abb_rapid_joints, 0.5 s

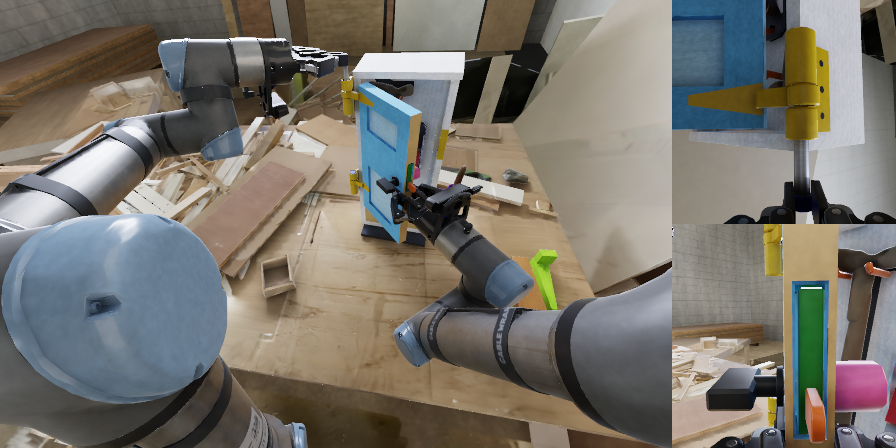R joints -50 -115 -127 62 87 -1, 577 -9 302, 80 60 0, 60 -80 1, 25. L joints -72 -101 -89 -20 22 -152, 694 124 539, 59 -78 -19, 80 60 0, 15. Camera 73 6 734, 65 19 -74, 17 -98 -10
T_ROB_R: MoveAbsJ [-49.5,-115.0,-126.9,62.2,86.8,-0.8], vmax, fine, tool0;
T_ROB_R: g_MoveTo 25.4;
T_ROB_L: MoveAbsJ [-72.5,-101.3,-89.3,-20.0,22.1,-151.6], vmax, fine, tool0;
T_ROB_L: g_MoveTo 15.0;

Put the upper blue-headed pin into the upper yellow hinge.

T_ROB_R: g_MoveTo 0.0;
T_ROB_L: MoveAbsJ [-72.5,-101.7,-90.9,-18.3,22.2,-151.5], vmax, fine, tool0;
T_ROB_L: g_MoveTo 0.2;
